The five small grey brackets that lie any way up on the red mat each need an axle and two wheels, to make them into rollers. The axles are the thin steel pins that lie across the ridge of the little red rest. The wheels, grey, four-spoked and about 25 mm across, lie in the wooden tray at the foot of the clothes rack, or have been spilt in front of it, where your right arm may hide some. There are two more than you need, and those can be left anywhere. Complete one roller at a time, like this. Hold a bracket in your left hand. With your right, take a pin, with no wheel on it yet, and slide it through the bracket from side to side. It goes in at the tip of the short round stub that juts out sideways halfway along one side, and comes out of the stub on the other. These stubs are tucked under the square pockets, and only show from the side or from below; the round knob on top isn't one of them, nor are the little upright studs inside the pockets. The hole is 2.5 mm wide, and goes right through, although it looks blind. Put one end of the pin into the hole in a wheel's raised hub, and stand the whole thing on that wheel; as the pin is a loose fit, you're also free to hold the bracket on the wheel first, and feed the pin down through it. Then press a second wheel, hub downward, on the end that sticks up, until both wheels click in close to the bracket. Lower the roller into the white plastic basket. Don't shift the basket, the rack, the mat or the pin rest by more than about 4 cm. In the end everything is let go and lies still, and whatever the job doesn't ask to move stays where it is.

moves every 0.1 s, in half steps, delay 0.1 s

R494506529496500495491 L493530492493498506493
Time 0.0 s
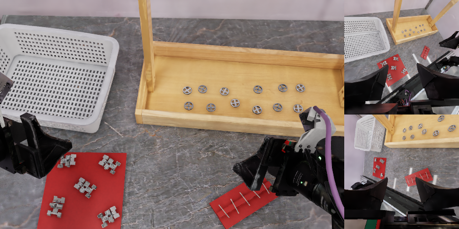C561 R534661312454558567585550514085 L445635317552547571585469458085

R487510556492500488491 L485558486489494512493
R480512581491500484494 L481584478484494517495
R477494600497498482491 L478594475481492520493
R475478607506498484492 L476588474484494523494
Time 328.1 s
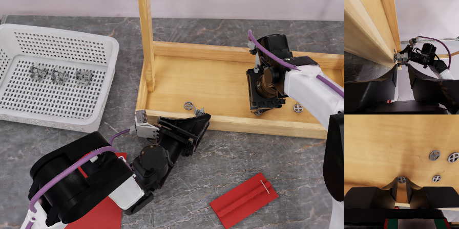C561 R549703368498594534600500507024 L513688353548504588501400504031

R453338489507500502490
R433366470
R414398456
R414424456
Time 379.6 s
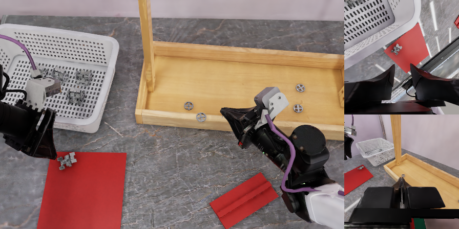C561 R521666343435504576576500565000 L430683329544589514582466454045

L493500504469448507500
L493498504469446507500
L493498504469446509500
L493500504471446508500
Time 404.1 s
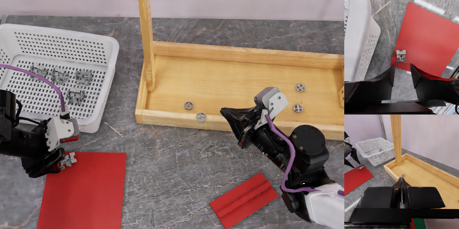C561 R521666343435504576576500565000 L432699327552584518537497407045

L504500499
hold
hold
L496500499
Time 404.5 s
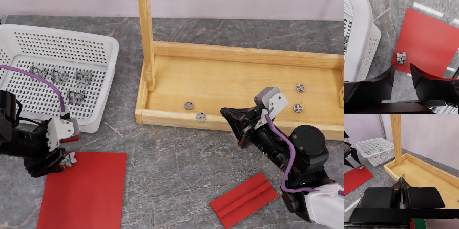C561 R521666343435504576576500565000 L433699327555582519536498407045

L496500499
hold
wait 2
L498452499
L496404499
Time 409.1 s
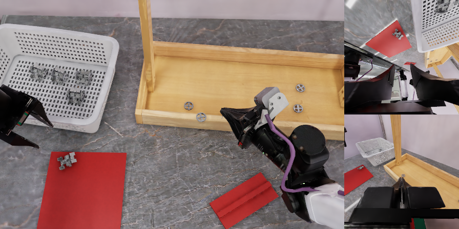C561 R521666343435504576576500565000 L426669331521598502541489591045

L489494491488438522500
L488494489488438522500
L488498487488438522500
L486498489488438522500
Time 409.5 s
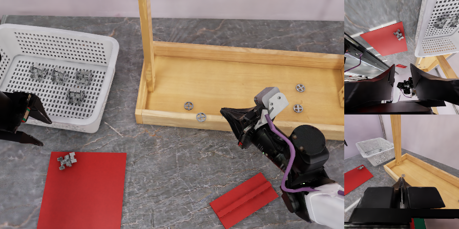C561 R521666343435504576576500565000 L425668331516599502516496599045

L484500488488436522500
L484500488488436522500
L482508489488436524500
L482516489490436524500
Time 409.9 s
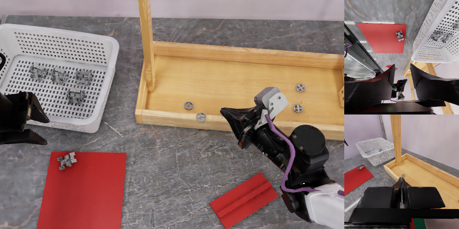C561 R521666343435504576576500565000 L425668330511599500488501599045

L482544487492452521500
L480568489495466518500
L479564498499480517500
L480568510505488517500
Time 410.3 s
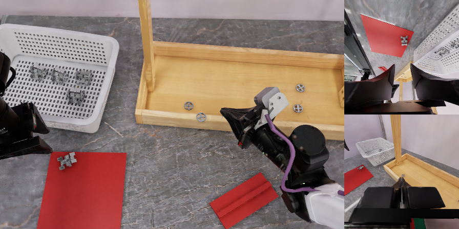C561 R521666343435504576576500565000 L425676325508599494467508594045

L480572516509494516500
L479582513508496514500
L481566512508498514500
L480554518508498514500
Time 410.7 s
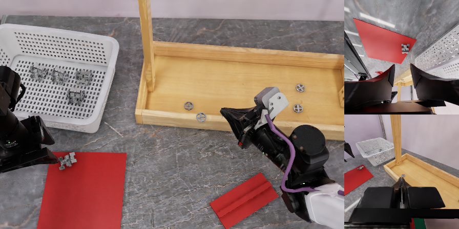C561 R521666343435504576576500565000 L424688324507600494465508593045

L481546520508498514500
L481548514504498515500
L482548509502498514500
L481542508500498515500
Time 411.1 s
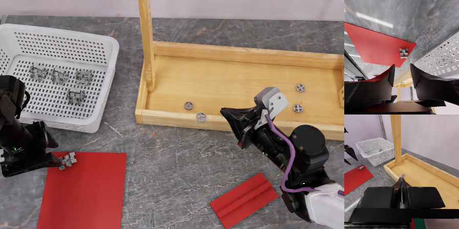C561 R521666343435504576576500565000 L424694325507600497465505593045

L481536508500498515500
L481532506500498515500
L480530502500498515500
L481530499498498513500
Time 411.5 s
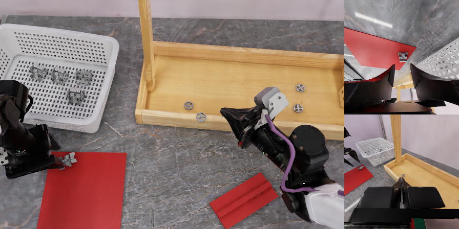C561 R521666343435504576576500565000 L424698326507600498465504593045

L481530499498498513500
L482524501498498513500
L481520499498498513500
L481514499498498513500
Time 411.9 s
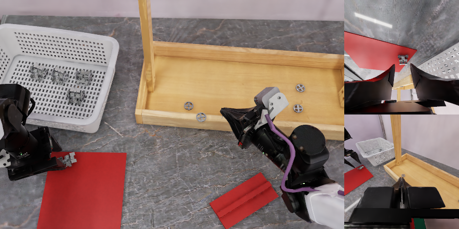C561 R521666343435504576576500565000 L424701326507600498465504593045

L481512499498498513500
L480512495496498514500
L482512495496498514500
L484510494495498512500
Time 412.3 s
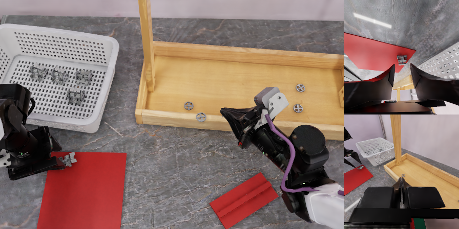C561 R521666343435504576576500565000 L424702327506600499465503593045

L488506495496498509500
L493504498498498507500
hold
hold
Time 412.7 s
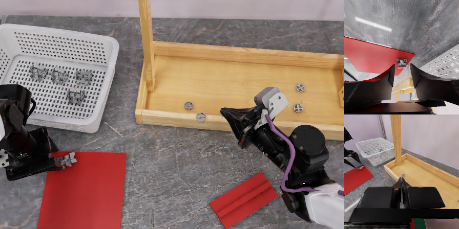C561 R521666343435504576576500565000 L421702326501600498463503593045

hold
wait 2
L506508500
L508514500
L510520497499502498500
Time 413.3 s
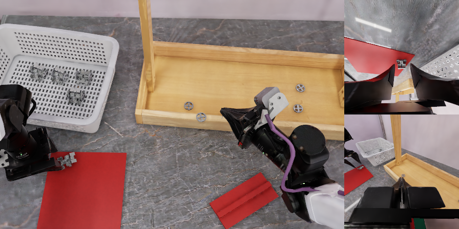C561 R521666343435504576576500565000 L421703326500600497463503593045

L508516500
L505514503
L504514505
L506516505
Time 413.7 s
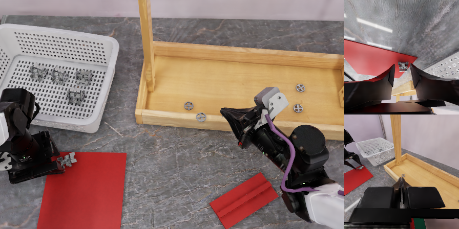C561 R521666343435504576576500565000 L422706325500600496463504593045

L506518505
L506512505
L506506505
L504500505
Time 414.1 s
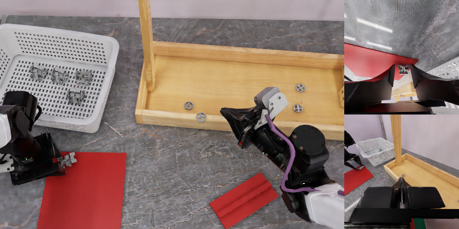C561 R521666343435504576576500565000 L422708325500600496463504593045

L503500503
hold
hold
hold
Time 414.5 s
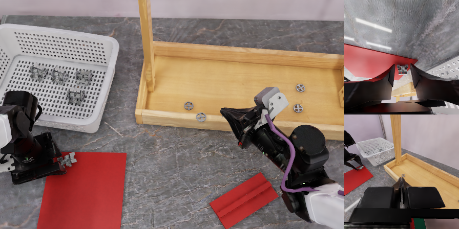C561 R521666343435504576576500565000 L422708326500600497463503593045

hold
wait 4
L502500499502502499460
L502500499500502500460
L502500499500500500468
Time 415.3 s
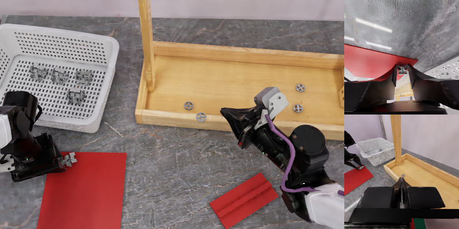C561 R521666343435504576576500565000 L422709326500600497463503593031

L500500500500500500470
L500494500500500500470
L500488500500500500470
L500488500500530500490
L501488504502558499490
L501488504502584499490
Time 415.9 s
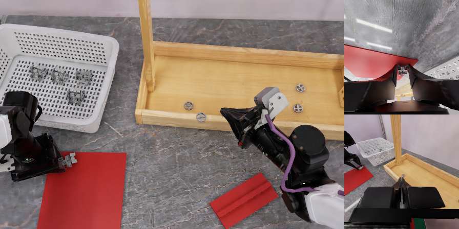C561 R521666343435504576576500565000 L422708326500600497468503595031

L498490507502596499490
L498496507502574499490
L497502503500548500490
L497500505500526500490
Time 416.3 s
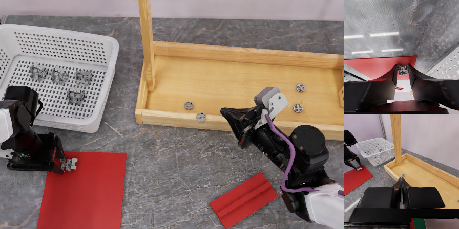C561 R521666343435504576576500565000 L423708327500600497504503600031

L496498507502514499490
L496498509502508499516
L496498507500506500516
L498498507500504500515
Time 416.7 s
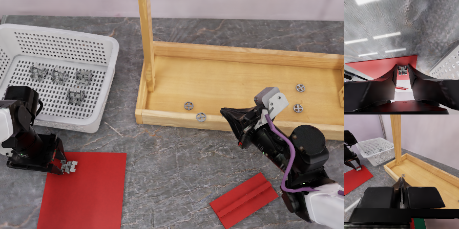C561 R521666343435504576576500565000 L423709326501600496512504599043

L496498509
L496498509
L496498509
L498498509
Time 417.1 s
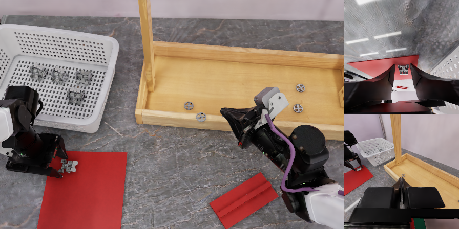C561 R521666343435504576576500565000 L423709326501600496513504599045

L498498507
L499498504
L499476502
L499454502
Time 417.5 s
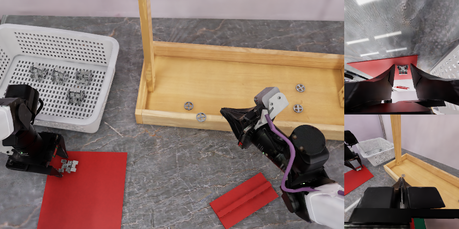C561 R521666343435504576576500565000 L423709327501600496514504599045

L499434502
L499422496
L500414487
L499412484
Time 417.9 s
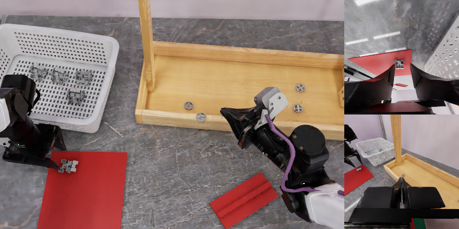C561 R521666343435504576576500565000 L423701330501600498514502599045

L501436481498544501500
L500460479496588501500
L500482477496628501500
L498494480497648503500
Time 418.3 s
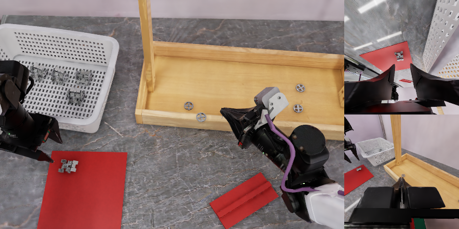C561 R521666343435504576576500565000 L423692331501600499533500594045

L499500482497660503500
L497498484497664503500
L495494489499666502500
L491494492499666502500
